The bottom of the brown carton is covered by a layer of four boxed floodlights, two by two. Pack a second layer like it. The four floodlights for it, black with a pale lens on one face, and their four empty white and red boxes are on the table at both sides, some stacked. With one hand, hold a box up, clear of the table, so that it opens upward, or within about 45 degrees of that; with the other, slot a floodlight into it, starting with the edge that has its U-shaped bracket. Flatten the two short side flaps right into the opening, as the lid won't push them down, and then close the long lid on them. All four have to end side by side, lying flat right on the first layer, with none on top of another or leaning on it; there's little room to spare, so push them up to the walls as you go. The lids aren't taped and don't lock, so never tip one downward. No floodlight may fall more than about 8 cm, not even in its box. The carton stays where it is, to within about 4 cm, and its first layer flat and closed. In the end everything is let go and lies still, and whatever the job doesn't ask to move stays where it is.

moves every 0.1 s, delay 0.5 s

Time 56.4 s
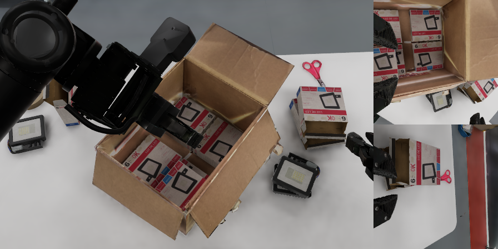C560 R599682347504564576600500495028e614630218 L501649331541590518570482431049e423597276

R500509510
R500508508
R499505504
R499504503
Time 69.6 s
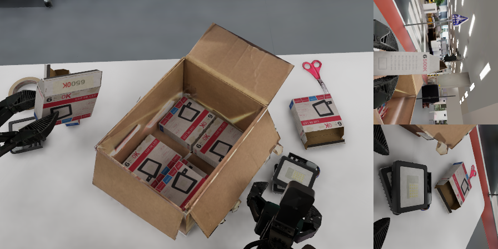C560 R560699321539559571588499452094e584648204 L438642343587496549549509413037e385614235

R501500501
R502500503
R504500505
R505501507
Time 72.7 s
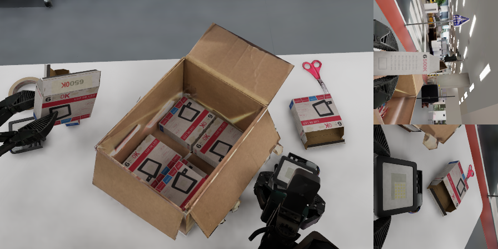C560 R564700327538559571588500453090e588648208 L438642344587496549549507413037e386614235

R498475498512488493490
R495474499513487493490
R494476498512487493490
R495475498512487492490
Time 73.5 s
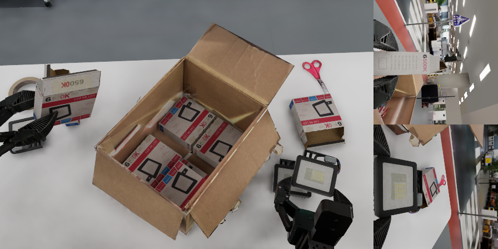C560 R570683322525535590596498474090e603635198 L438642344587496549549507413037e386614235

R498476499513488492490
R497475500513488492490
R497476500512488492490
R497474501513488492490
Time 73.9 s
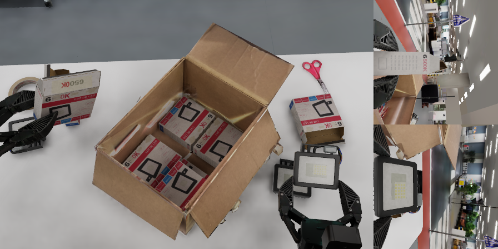C560 R567671322509514599599492492090e609629196 L438642344587496549549507413037e386614235

R497474501513488492490
R497474501513487492490
R497473502514487492490
R496473503514488492490e504500513
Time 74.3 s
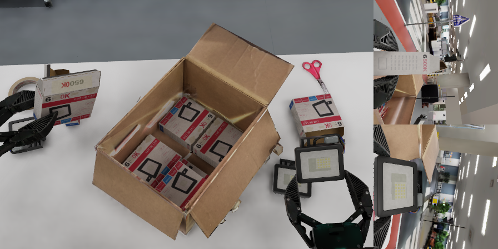C560 R565660322492494599598482507090e614624198 L438642344587496549549507413037e386614235

R495473504513489492490e504501514
R494472507512490490490
R491472510512490489490
R487471513512490488490
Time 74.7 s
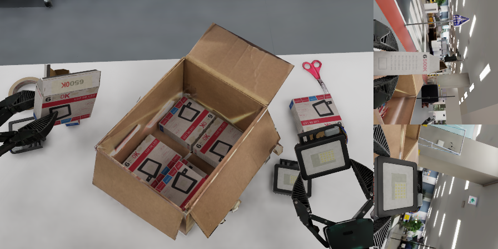C560 R563649321471477593593469521090e618622203 L438642344587496549549507413037e386614235

R485472516511491487490
R482471519511493485490
R480471521511494484490
R477469521511493484490
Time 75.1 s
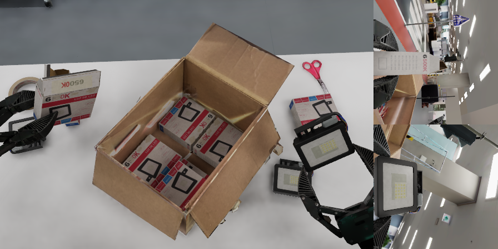C560 R559638323453466582584453528090e620620210 L438642344587496549549507413037e386614235

R477469522510493484490
R477470522510494484490e503493525
R477471521510494484490e501494526
R478470521511494485490
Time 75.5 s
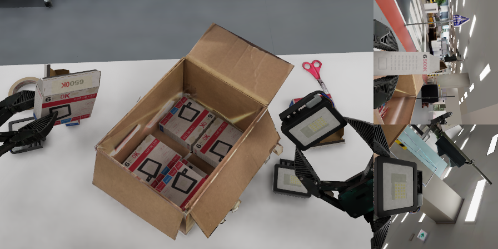C560 R551629330437467570568432528090e623618219 L438642344587496549549507413037e386614235

R477470521511494484490
R476475520510494484490
R474477518509494484490
R484485511506497491490
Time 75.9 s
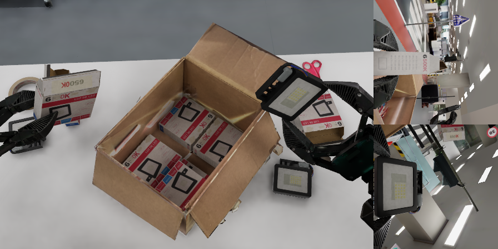C560 R541618339424474560547415523090e624614230 L438642344587496549549507413037e386614235

R482487509506497491490
R472492510507496485490
R467486511509495485490
R464489508508495485490
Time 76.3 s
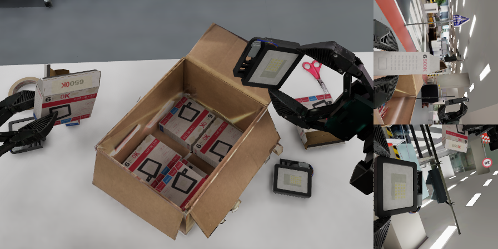C560 R531610346414487549523404514090e623612241 L438642344587496549549507413037e386614235

R477493505505497491490
R476493503505497491490
R468500504506496486490
R474494502505496491490
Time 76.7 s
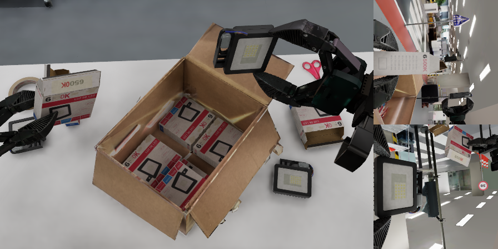C560 R521607350410499544503400504090e620612249 L438642344587496549549507413037e386614235

R474494502505496491490
R468499505506497486490
R473495502505497491490
R473494501505496491490
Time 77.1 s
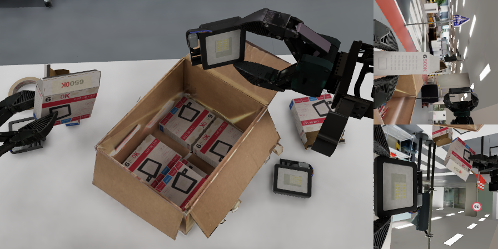C560 R510607352410513541484401496090e614613258 L438642344587496549549507413037e386614235

R469500504506496486490
R473495502505496491490
R473496503505496490490
R469500506506497485490
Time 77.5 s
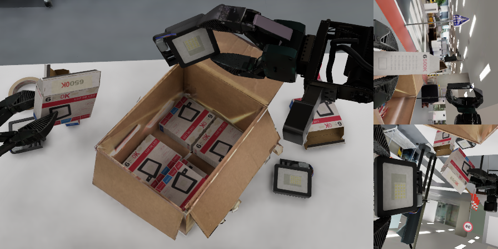C560 R499606353410523538471405488090e608612267 L438642344587496549549507413037e386614235

R473495501505497491490
R473496501505496491490
R469501505506496485490
R473495502505496490490
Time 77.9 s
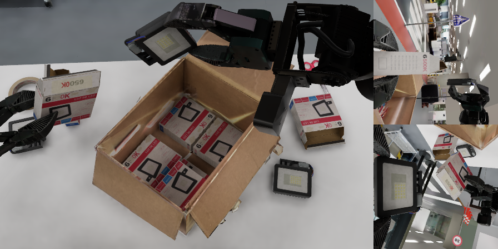C560 R490608355414537537454413480090e600610276 L438642344587496549549507413037e386614235

R473495502505497490490
R470501506506497485490
R472497501505496490490
R476497503504497491490
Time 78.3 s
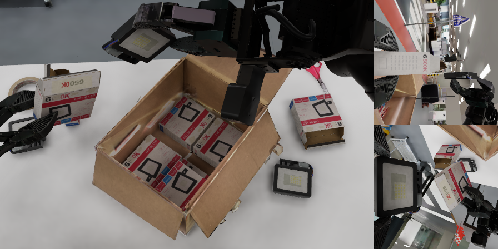C560 R478608356421549536440425471090e590605284 L438642344587496549549507413037e386614235

R477501505504497489490
R474497501505497490490
R485498502503498494490
R487498501502498495490
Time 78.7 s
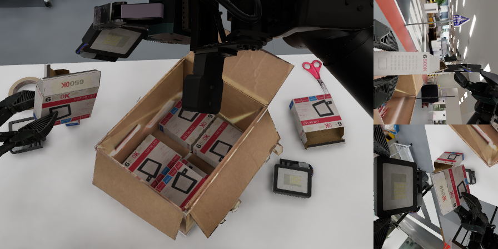C560 R467607356427558537432437463090e577598292 L438642344587496549549507413037e386614235

R489499503502499494490
R487498500503498495490
R491499501502499496490
R492499501501499496490
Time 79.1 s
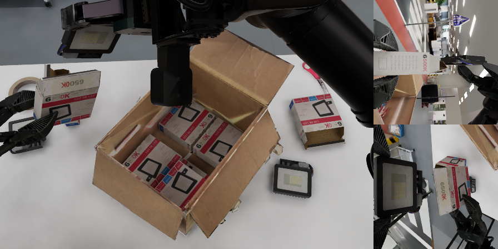C560 R459608357434565538426449457090e567591295 L438642344587496549549507413037e386614235

R492499501502499497490
R493498501502499498490
R494499500501499497490
R494498501501499497490
